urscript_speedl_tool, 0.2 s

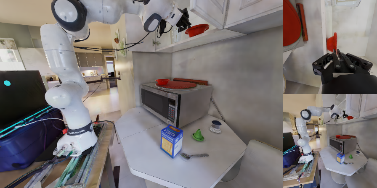R 334 -268 710, 84 18 51, 17 -98 7, 12. Camera 490, -1 27 96, 100 4 0

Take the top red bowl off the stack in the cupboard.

speedl(in_tool([0.001, 0.004, -0.002, 0.00, 0.00, 0.00]), a=5)
rq_move(221)
